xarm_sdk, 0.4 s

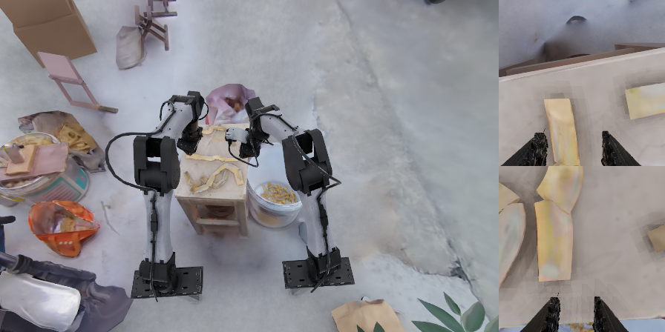R 434 -20 32, 5 40 -92, 98 -19 -2, 24. L 460 179 40, 4 17 -98, 96 -28 -1, 36. Camera -126 -10 874, 51 -3 -86, -6 -100 0
right.set_servo_cartesian([433.8, -20.3, 31.8, -178.5, -23.5, 78.5])
right.set_gripper_position(214)
left.set_servo_cartesian([460.0, 178.5, 40.1, -179.4, -10.1, 73.6])
left.set_gripper_position(321)

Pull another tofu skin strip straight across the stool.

right.set_servo_cartesian([450.7, -10.8, 70.8, -179.5, -24.3, 62.9])
right.set_gripper_position(228)
left.set_servo_cartesian([465.4, 178.3, 71.7, -179.1, -9.5, 54.7])
left.set_gripper_position(323)
